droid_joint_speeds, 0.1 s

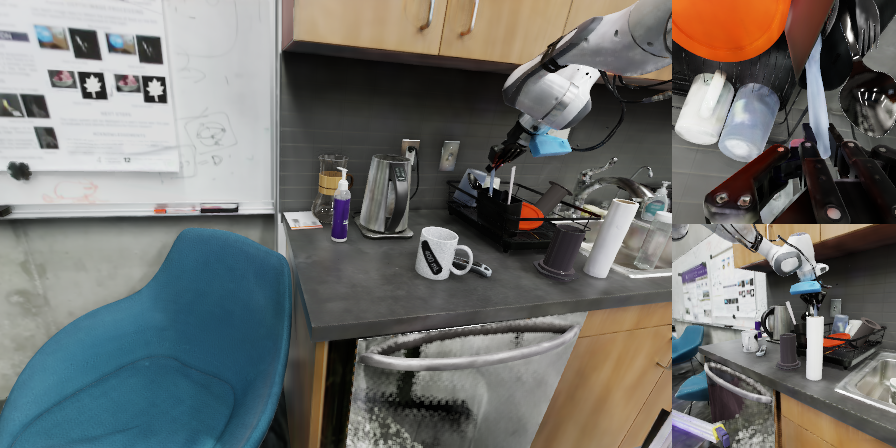R joints -6 21 -31 -100 40 144 -52, 650 -395 222, 53 -11 -84, 16 99 -2, 17. Camera 109 584 408, 75 -55 -38, -57 -82 7

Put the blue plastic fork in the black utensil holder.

[-0.02, 0.00, 0.03, 0.00, -0.01, 0.01, 0.01, 0.99]
